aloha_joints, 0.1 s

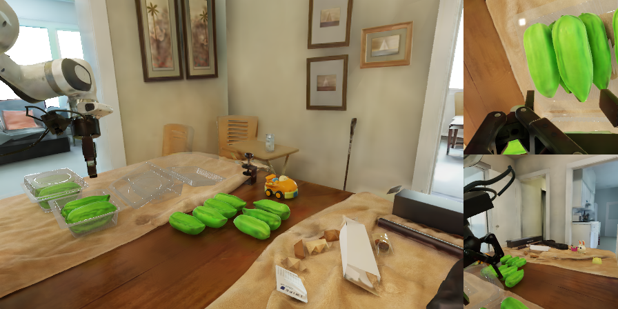R joints 62 37 -16 -84 -2 97 64, 428 430 158, -12 -40 -91, 25 87 -42, 72. Camera 201 -448 435, 64 72 -27, 75 -66 -2
[1.076, 0.646, -0.282, -1.464, -0.031, 1.700, 1.116, 0.81]

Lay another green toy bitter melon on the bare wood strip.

[1.078, 0.783, -0.263, -1.252, -0.063, 1.562, 1.048, 0.81]
